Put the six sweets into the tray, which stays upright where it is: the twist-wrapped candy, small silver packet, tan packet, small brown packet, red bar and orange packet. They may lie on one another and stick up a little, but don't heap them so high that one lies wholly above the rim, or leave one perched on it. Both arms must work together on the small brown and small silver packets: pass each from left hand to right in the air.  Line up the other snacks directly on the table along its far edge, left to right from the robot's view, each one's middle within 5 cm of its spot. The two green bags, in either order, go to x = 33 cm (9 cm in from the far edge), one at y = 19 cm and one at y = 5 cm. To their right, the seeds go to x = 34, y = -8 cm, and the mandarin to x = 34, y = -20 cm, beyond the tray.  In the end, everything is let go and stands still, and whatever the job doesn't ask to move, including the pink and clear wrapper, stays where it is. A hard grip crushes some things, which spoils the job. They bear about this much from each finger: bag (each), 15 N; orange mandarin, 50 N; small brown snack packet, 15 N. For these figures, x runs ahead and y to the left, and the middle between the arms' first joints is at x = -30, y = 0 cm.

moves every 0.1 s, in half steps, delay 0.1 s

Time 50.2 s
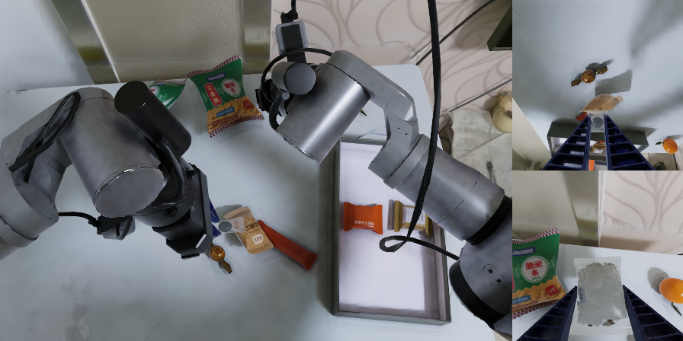C565 R518676368489573568598498518059e571622276 L492671302526597502486501599018e421611257

R511584508500512502500 L536488521502506500500
R506556501 L509492511
R502522502500500500528 L495498507
R500508500500500500528 L497496506
R500502502502500502516 L497496506
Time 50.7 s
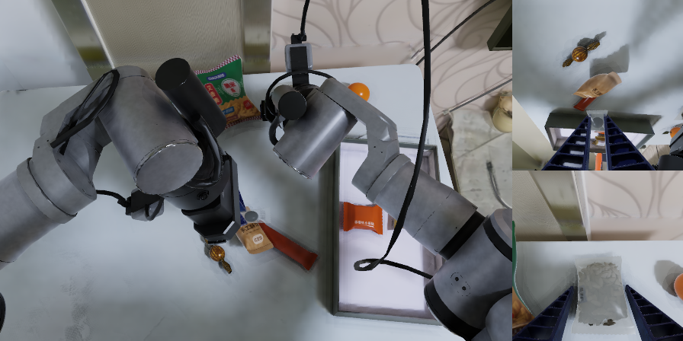C565 R521690371494572569600499510084e565626274 L499669304526597501492501600018e429611263

L497496506
L499498506
R498496502 L499498504
R500496502
hold
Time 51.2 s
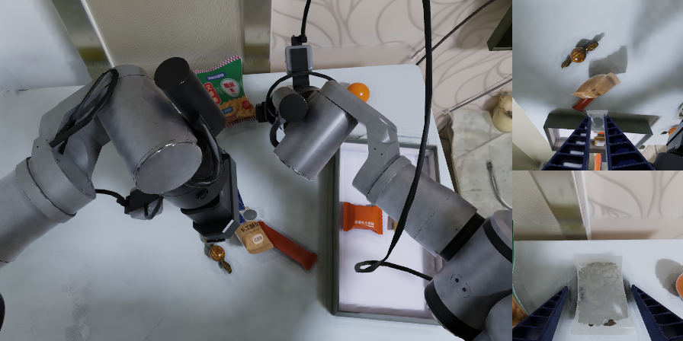C565 R521691371493572569599500510086e567627274 L499669305526597502491501600018e429611263

hold
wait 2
R501472474
R505446448
R498436423484522526495
R492438406471546551495
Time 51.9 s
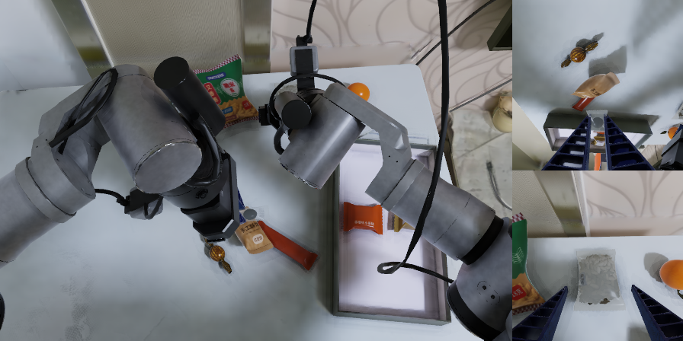C565 R522683360493575566600508501084e573628273 L499669305526597502491500600018e428610263

R492446408462556556492
R492464408457556555492
R491472414454556546492
R491476416451552538492
R489476418449552534492
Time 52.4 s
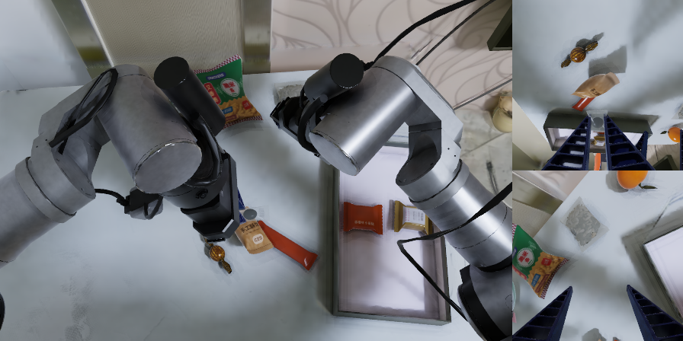C565 R521674339485590541577537447072e578631271 L499669305526597502491500600018e428610263

R491476418448556529492
R490476410447562523492e499494504
R488474404445568519492e537476511
R495476415456556510492
R498480421465546504492
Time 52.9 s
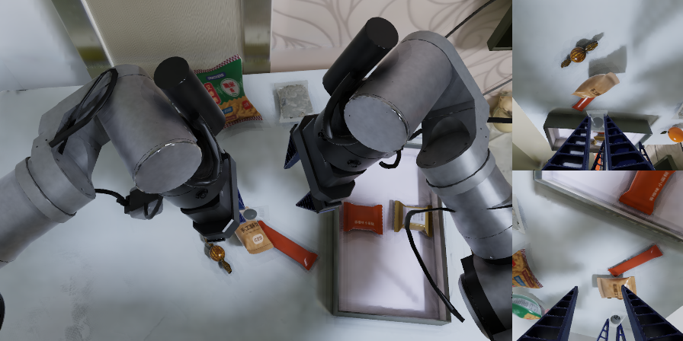C565 R518667314475597503519508402056e579629272 L499669305526597502491500600018e428610263

R498490453482522502492e526488503
R504500488496502499492
R500500500500500500492
R498500500500500500494
hold
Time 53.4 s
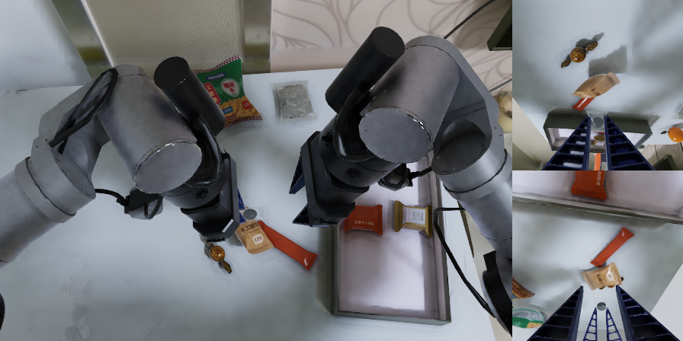C565 R518666308474597498509500400044e583627272 L499669305526597502491500600018e428610263

hold
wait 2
R472506494
R447512491
R435514487
R441514490e476478515
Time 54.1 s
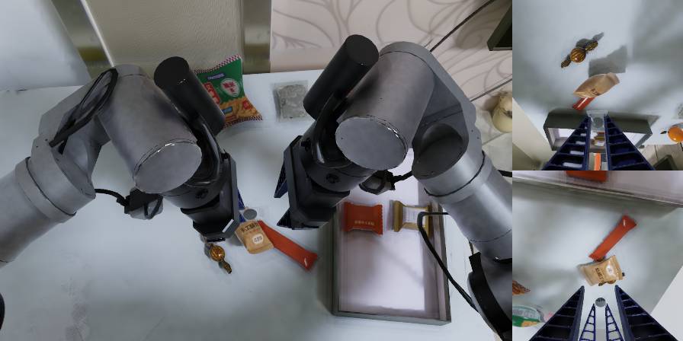C565 R509668306474597498509500400042e579627273 L499669305526597502491500600018e428610263

R465508493498500500494e494476513
R498504502500500498494
R504502503500500498489
R502502500500500498489
R500500500500500500489
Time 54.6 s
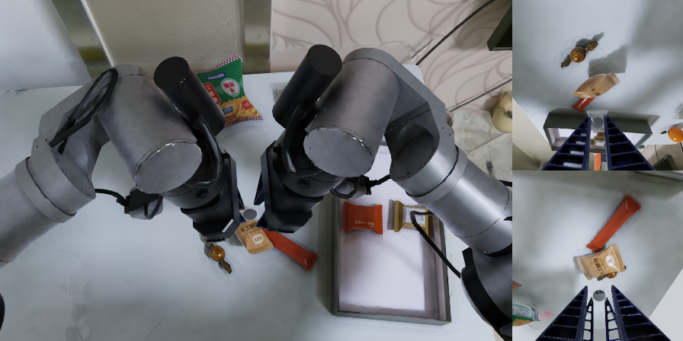C565 R504669306474597498509500400028e577625275 L499669305526597502491500600018e428610263

R500500500500500500489
R500500500500500500489
R500500500500500500489
R500500498500500500491
R500500498500500500494
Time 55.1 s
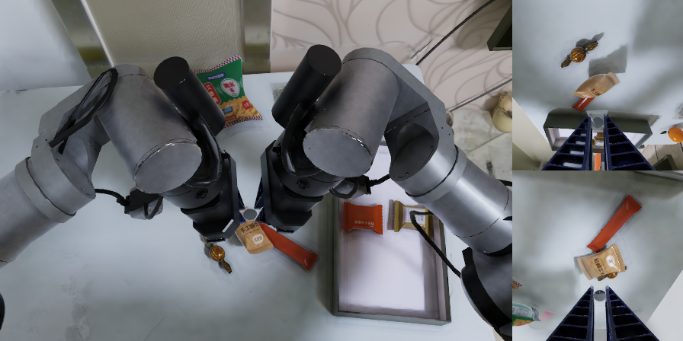C565 R504669306474597498509500400018e577625275 L499669305526597502491500600018e428610263

R500500498500500500494
R500500498500500500504
hold
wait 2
L500500500500500500521
L500500500500500500521
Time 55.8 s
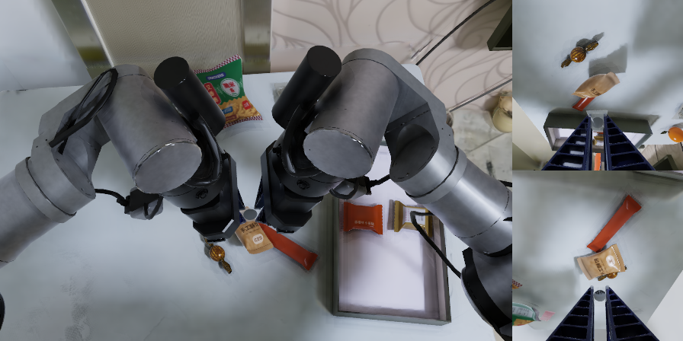C565 R504669306474597498509500400018e577625275 L499669305526597502491500600022e428610262

L500500500500500500512
hold
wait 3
R533506496 L466492496
R566512490498504498500 L430486493
R603518487499508496500 L396484492
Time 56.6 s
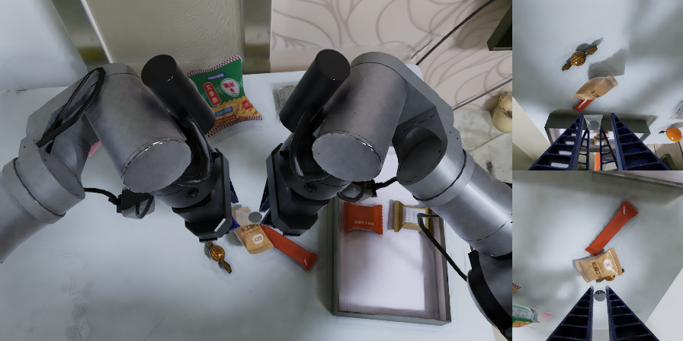C565 R511670305475597498508499400018e584625272 L491667305526597503491500600038e423609259

R615520481500508498500e615494467 L380482490
R626522480501510496500e626482458 L370482493
R626524478501510494500 L372484493
R620524475499510496500 L372484495
R622522480501510496500 L372484495
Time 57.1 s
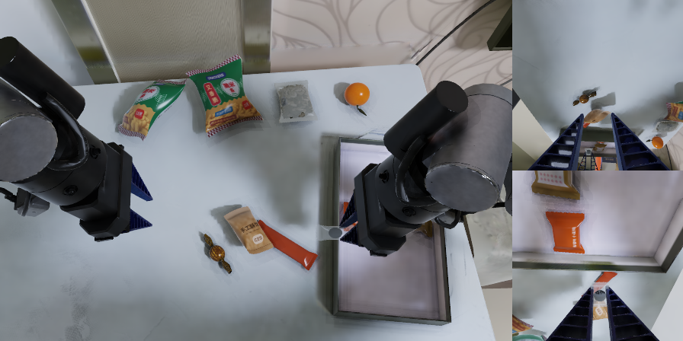C565 R543676299478598499499499400018e610624261 L459662304526597503492500600038e408603246

R621528482501510496500e592464427 L370484495
R620536479501510496500e583458424 L370484495
R589554485501508496500 L392486496
R550568488 L412490497
R523552495498502500514 L454496498
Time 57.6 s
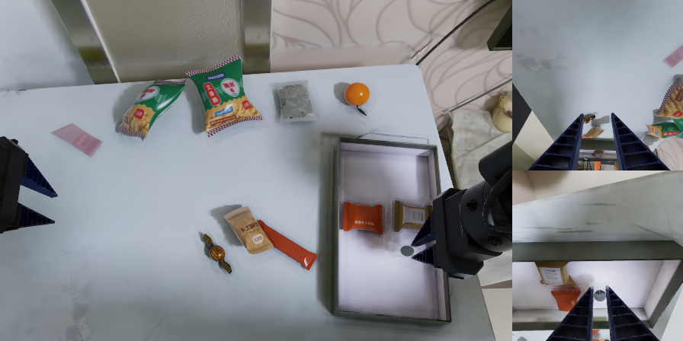C565 R567687296481598502493501400018e626620246 L429658303526597503492500600038e401598238

R509532495498502500513 L486500498
R498512500500500500508
R500506498
hold
hold
